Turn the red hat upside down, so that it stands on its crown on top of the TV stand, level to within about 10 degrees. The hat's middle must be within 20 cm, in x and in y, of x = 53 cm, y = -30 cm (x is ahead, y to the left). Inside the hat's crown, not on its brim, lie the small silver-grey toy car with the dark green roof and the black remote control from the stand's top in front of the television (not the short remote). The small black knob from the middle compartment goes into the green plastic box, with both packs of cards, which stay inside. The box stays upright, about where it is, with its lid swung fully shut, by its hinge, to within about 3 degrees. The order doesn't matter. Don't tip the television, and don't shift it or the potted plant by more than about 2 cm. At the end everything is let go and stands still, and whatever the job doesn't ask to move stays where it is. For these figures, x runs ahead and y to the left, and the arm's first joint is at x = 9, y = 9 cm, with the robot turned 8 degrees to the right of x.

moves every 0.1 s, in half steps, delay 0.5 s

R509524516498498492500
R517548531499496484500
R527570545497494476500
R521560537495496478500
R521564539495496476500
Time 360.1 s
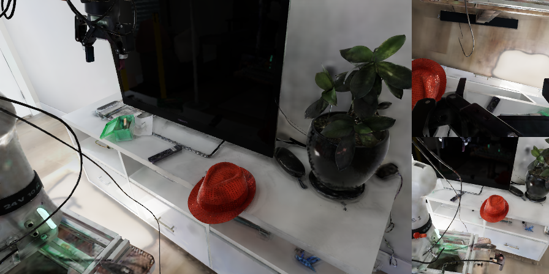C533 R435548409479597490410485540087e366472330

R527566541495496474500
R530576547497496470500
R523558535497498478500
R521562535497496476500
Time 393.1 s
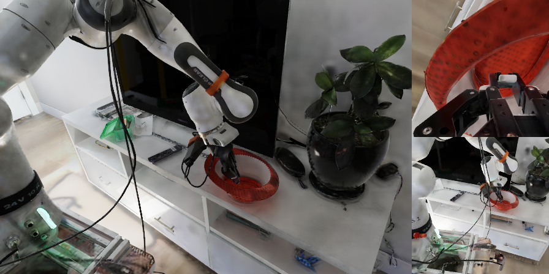C533 R515655421535594493513503599022e437520418

R531514527504500492490
R529510527504500492490
R529508529504500492490
R527508527504500492514
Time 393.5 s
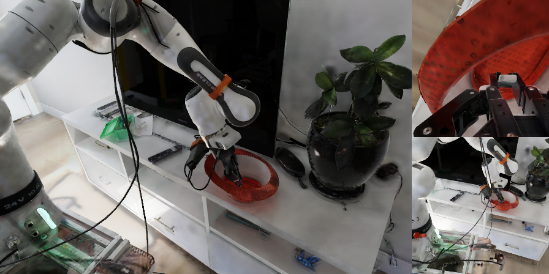C533 R517658421535593493513503599022e438523418

R523508521504500492510
R518506511502500494510
R512504504
R506500500
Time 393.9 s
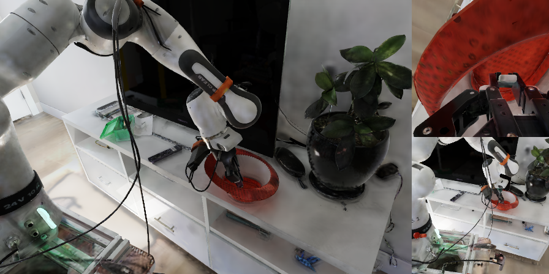C533 R518659422535593493513502599022e439524417

R504498498
R500496498
hold
hold
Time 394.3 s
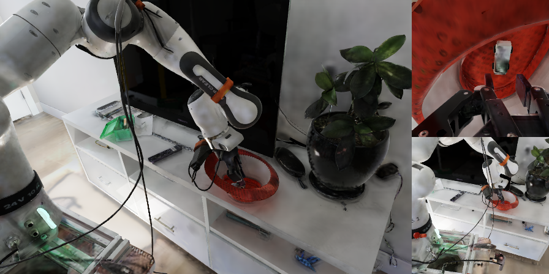C533 R520660425537593495514500599032e439526418

hold
hold
hold
hold
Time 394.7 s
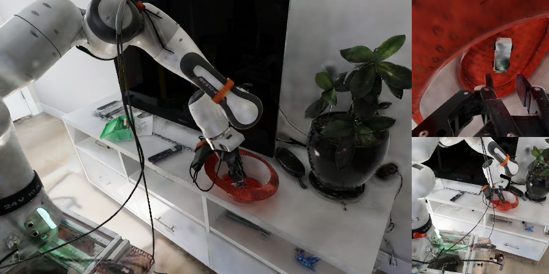C533 R521660425538592495514500599032e439526418

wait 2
R480456499
R462414501
R444376506
R430350508
R402354507504494496500
R378370504506490492500
R368416502508486488500
R368452500513484484500
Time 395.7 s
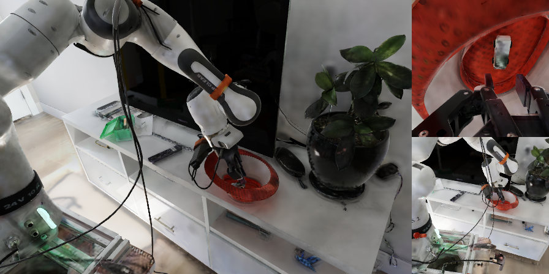C533 R520656425539592495513500599032e437522419

R372478498513482482500
R408486493510488486500
R416496497512486486500
R424502504513484484500
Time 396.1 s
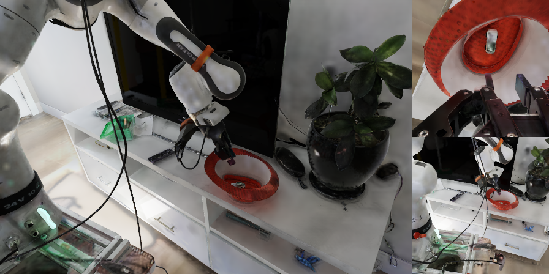C533 R510637427542591497510499599032e425505419

R416512509515480480500
R432506512512484486500
R431518516512484486500
R437526520514484486500
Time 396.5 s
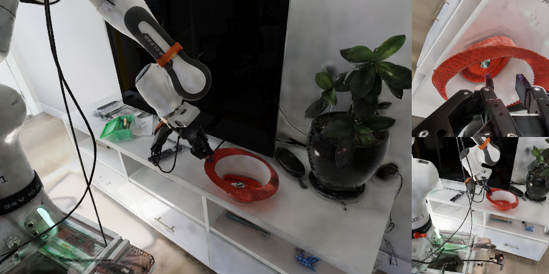C533 R494635428548587503502495600032e413492416

R433538522515482484500
R447530518512486488500
R447538518512484488500
R447546520512484488500
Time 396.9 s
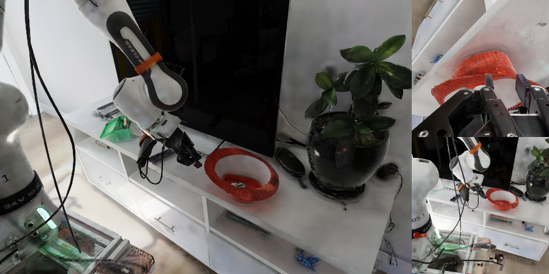C533 R483639427555583510494492599032e408488415

R441560522512482486500
R451552518510486490500
R449558518508486490500
R447562520510484488500
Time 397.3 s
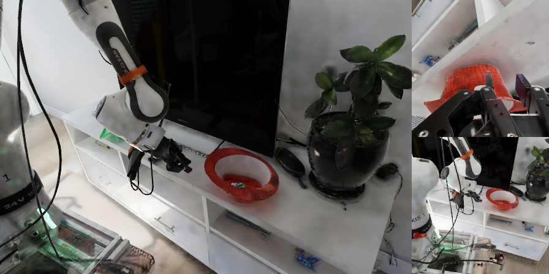C533 R474644429561577518486488598032e405488417

R441570520510484486500
R452558514508488490500e466570561
R453566518508488490500e458584565
R455570527510484488500
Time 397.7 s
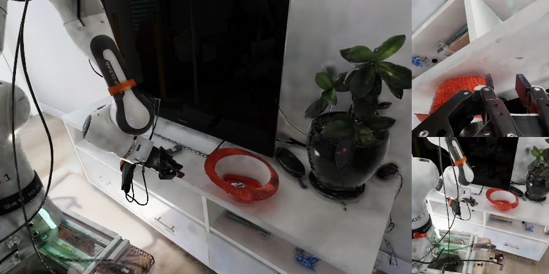C533 R467651431564572526478485596032e403492422

R449580532510482486500
R453594538510480486500
R459602545508478486500
R469596545508480488500e450632550
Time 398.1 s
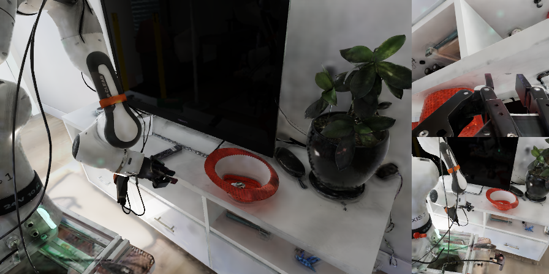C533 R459658432567566534469483594032e399501430

R478598549508478488500e451634542
R482600555508476488500
R484592554506478490500
R492596558506480490500
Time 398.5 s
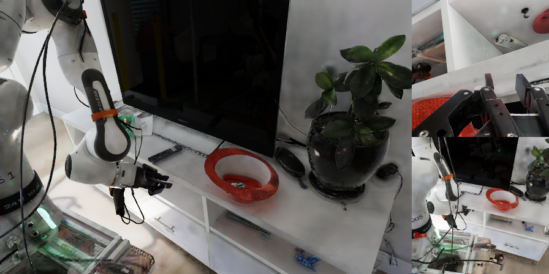C533 R453667436568559544458483589032e393514438

R502594562504480488500e468620509
R506586558504482490500e470610505
R516582565502484488500
R528578569500484488500
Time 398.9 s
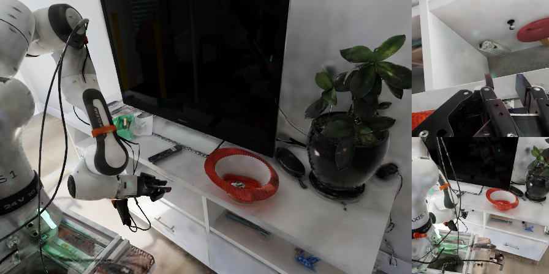C533 R450677442566552554446484582032e387530443

R536574569500486488500
R530560553498490492500e490572494
R529556545498494494500e492562494
R523552537496496498500
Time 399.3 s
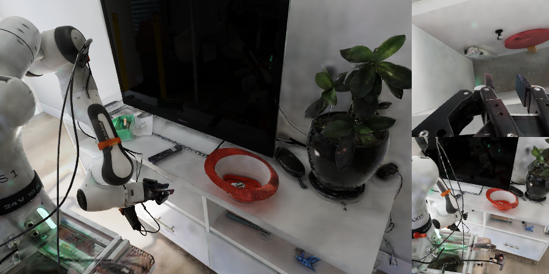C533 R450687450563548561437485576032e383543445

R521548535494498498500
R519544531494498500500
R515540525
R513538518494500500500e496532494
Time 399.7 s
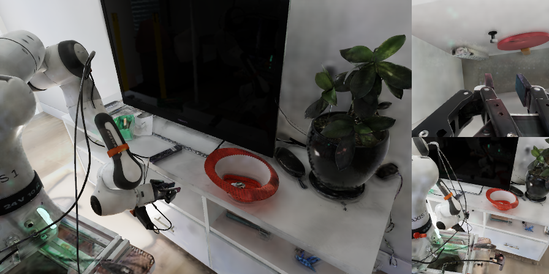C533 R455694459562542566431488572032e382553445

R509538516494500502500e496530494
R508538514494500502500
R508536514
R508534514494500502500
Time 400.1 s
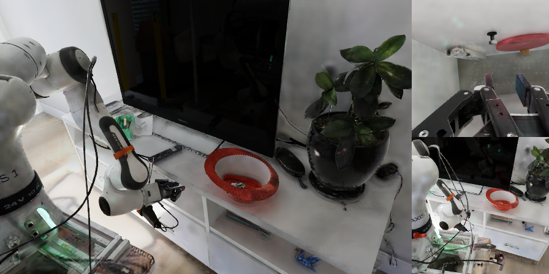C533 R459696464562540568429490570032e382558444

R504532508494502502500
R500530504494502502500
R496528500494502502500
R496526500494502502500
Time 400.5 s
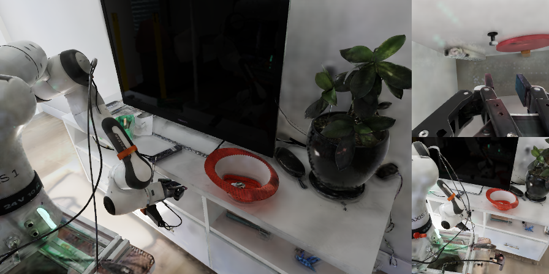C533 R461698467561540568429491570032e382560444

R496526498494502502500
R496524500494502502500
R496520500
R498514500
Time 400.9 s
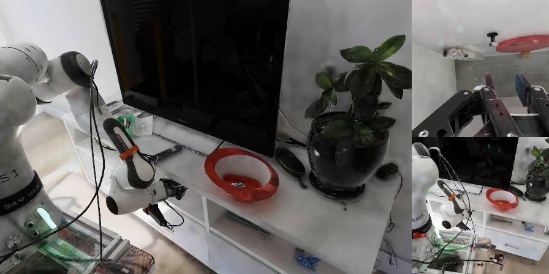C533 R462699468561540569428491569032e382562444

R498508500
R498504498
hold
hold
